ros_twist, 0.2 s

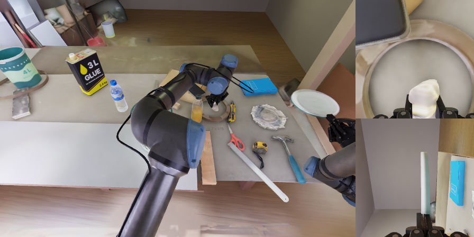R 469 -608 222, 100 9 -1, 0 -1 -100, 3. L 736 -198 42, 14 6 -99, 38 -93 0, 29. Camera -1 3 746, 67 1 -75, 0 -100 -1

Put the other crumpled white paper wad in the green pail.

right_twist: {linear: {x: 0.000, y: 0.000, z: 0.000}, angular: {x: 0.00, y: 0.00, z: 0.00}}
right_gripper: {position: 0.000}
left_twist: {linear: {x: 0.011, y: 0.005, z: 0.250}, angular: {x: 0.01, y: -0.08, z: -0.26}}
left_gripper: {position: 0.000}
